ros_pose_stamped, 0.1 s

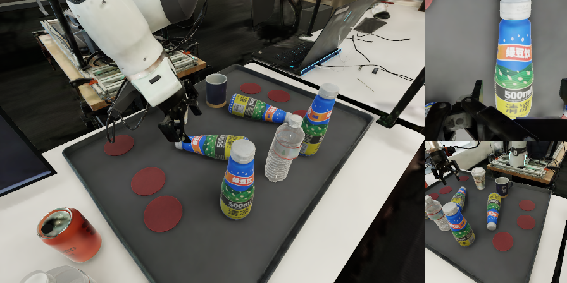R 592 -133 117, 10 37 -93, -55 79 26, 88. Camera 943 -350 477, -55 44 -71, 64 77 -1
pose: {position: {x: 0.5921, y: -0.1326, z: 0.1172}, orientation: {x: -0.275, y: 0.942, z: 0.165, w: 0.101}}
gripper: {position: 0.0879}

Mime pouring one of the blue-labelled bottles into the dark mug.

pose: {position: {x: 0.5932, y: -0.1280, z: 0.1172}, orientation: {x: -0.284, y: 0.937, z: 0.170, w: 0.111}}
gripper: {position: 0.0880}
